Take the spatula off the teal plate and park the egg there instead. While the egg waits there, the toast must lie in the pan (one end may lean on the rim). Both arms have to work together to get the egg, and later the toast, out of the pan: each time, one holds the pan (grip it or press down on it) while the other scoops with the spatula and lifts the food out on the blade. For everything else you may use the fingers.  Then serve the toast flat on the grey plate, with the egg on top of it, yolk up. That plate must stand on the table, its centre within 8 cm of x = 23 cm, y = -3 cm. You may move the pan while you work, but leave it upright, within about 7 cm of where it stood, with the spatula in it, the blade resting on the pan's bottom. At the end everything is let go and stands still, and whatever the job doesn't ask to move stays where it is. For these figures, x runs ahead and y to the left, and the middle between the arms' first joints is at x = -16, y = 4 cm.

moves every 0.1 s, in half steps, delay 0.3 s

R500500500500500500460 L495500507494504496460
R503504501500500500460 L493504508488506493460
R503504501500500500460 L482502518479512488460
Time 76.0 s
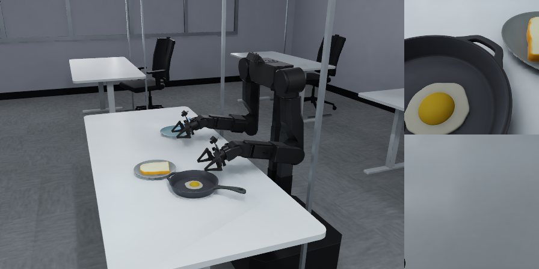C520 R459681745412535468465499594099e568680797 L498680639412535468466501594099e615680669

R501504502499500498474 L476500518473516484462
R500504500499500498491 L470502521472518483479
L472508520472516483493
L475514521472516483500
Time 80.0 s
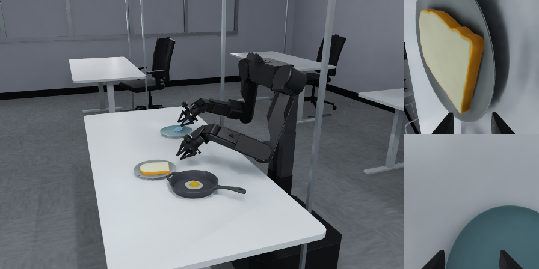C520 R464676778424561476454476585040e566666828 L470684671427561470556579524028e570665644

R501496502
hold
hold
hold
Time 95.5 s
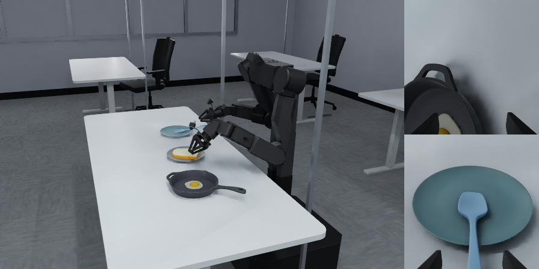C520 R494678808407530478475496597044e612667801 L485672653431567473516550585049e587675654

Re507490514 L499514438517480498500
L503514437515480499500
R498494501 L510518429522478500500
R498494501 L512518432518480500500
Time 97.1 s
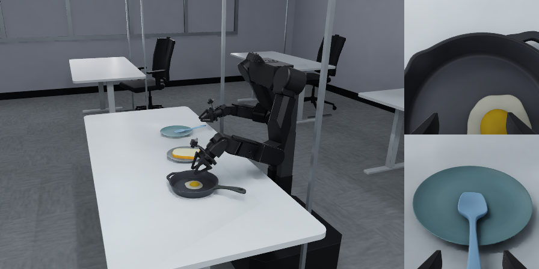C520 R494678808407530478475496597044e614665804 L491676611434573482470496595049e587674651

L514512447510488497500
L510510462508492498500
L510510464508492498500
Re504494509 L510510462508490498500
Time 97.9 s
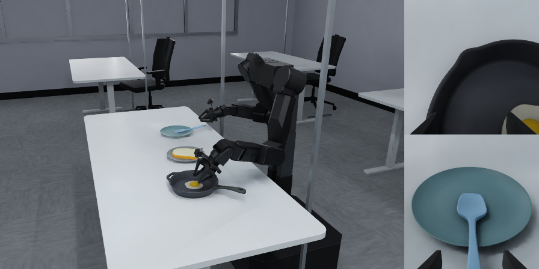C520 R494679808407530478476497597044e614665805 L494678600433573487460480589049e587672647

L506506471506492499500e507488472
L509508469502494495500
L504508485
L500506491
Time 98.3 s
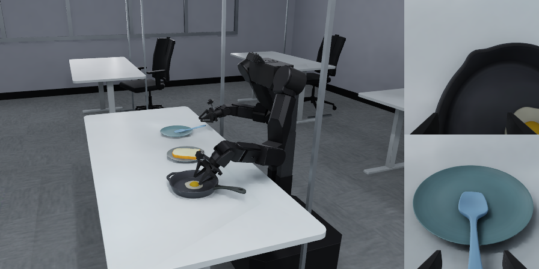C520 R494678808407530478476496597044e614665805 L495678596433573487456476587049e588671646

L500504491
L499504489
L499504489
L502504490
L504504494
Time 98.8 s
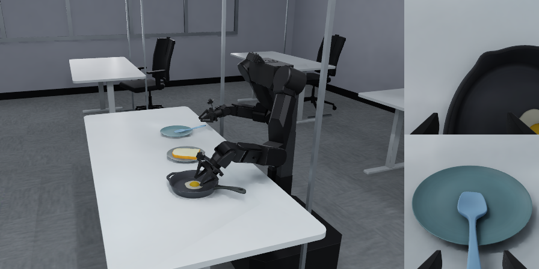C520 R494678808407530478476496597044e614665806 L495679596434574487456476586049e588671644

L502504499
hold
hold
hold
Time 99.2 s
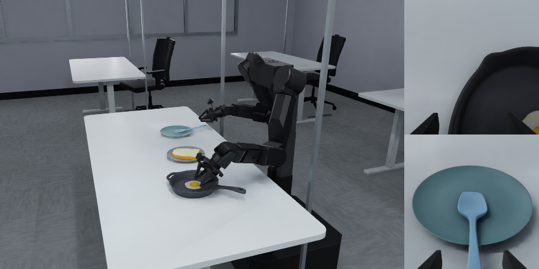C520 R494678808407530478476496597044e614665806 L495679594434574486455476586049e588670643

R498510501 L505508496
R496522502 L508516494
R495544504500498500500 L515534489
R493566508500496500500 L519548489
R495566509 L520560495
R496554506 L517564503
R496534500 L510554506502500499479
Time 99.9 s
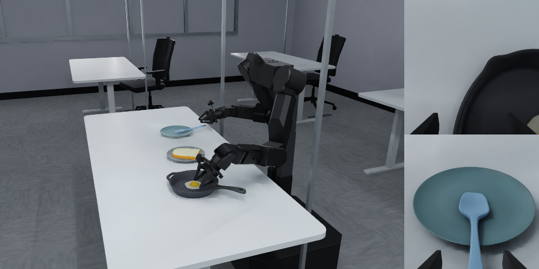C520 R494683808407527476473496596044e614665806 L495681593433573486456477587049e589670643

R497526499 L508548507502500499479
R495514498 L511548510503500496488
R497510499 L509546509
R496508497 L508534507
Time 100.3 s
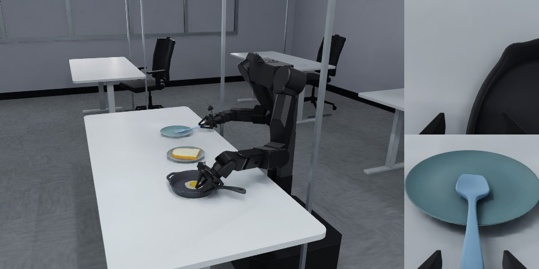C520 R494690809407528475473496596044e612665807 L496690592433572486456476586026e591671643

R496508497 L507530510
R496508497499500498460 L507520510
R497508499500500500460 L507518510
R497504499500500500470 L507516510
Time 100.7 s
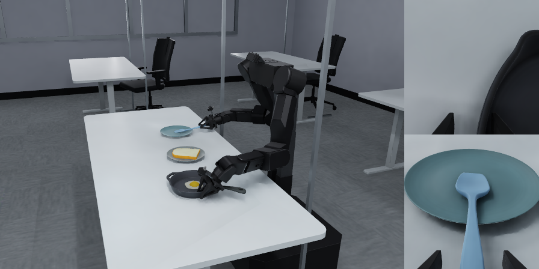C520 R494690809407528475473496596044e612665806 L496694592433573486455476586027e592671643

R500506500501500497484 L507516510
R500504500499500498484 L507516510
R503502501500500500484 L507516510
L504512509
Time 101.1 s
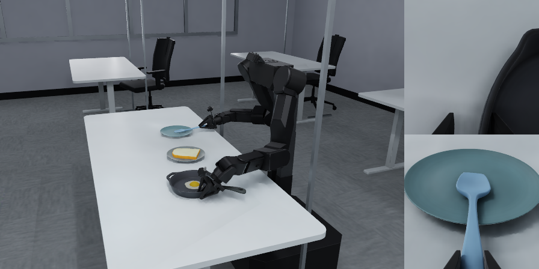C520 R493690809407528475473496596016e612666806 L496694592433573486455476586027e592671643

L501508506
L498502505500500500489
L499500503500500500489
L498500501500500500493
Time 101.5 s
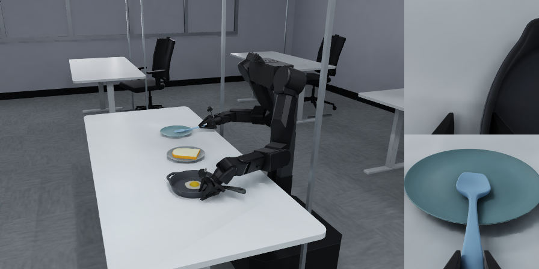C520 R493690809407528475473496596016e611666806 L497696593434574487456476586027e593671644

L502498495
L502498495
L502498495
R496496500499500503490 L502498495500498500484
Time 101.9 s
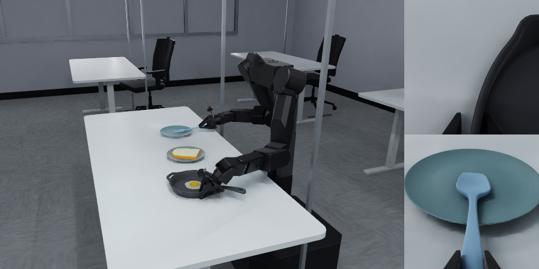C520 R493690809407528475473496596016e611666806 L497696594434574487456476587016e592672644

R493492499498500505490 L501498497500498500484
R492482497497500508490 L503498496499500498492
R488468497496500511490 L503496496499500498492
R487454495498500510490 L504494498500500500492
R490446498499500507490 L502492499
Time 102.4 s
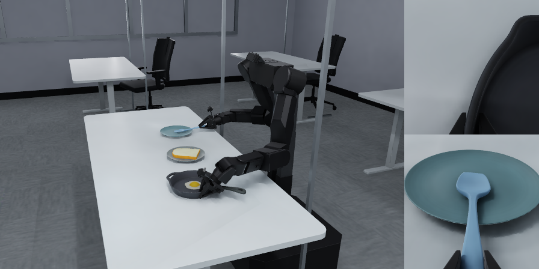C520 R493690809407526475473497596016e611666806 L496696594433573487456476587009e592672644

R492442497500500509490 L502492499
R493454499500500509490 L502490499
R495462498 L502492499
R496464500 L502492499
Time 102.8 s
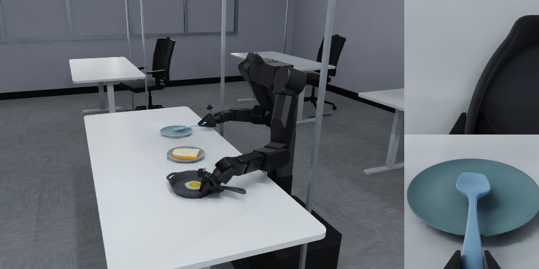C520 R492685808406524475473497596016e611666806 L496696594433574487456476587009e592672644

R496462500 L502490499
R496464500 L502492499
R496466500 L502492499
R496466500 L501492497
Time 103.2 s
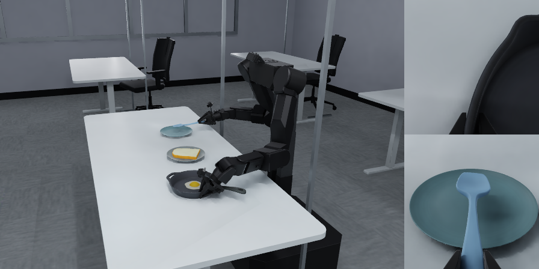C520 R492682808406523475473497596016e611666806 L496696594434574487456476587009e592671644

R498468501 L502494499
R498472501 L502494499
R498478501 L500496500
R498482501 L500496500
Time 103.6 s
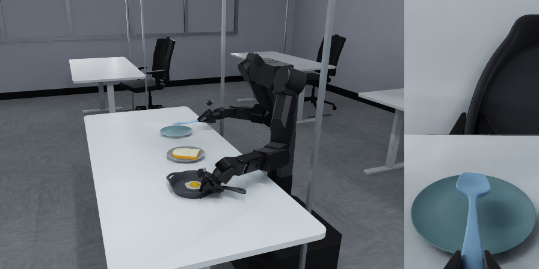C520 R491679808406523475474497596016e611666806 L496696594434574488456475586009e592671644

R498482501 L499496498
R500482500 L500496500
R500488500 L500496500
R500494500 L499496498
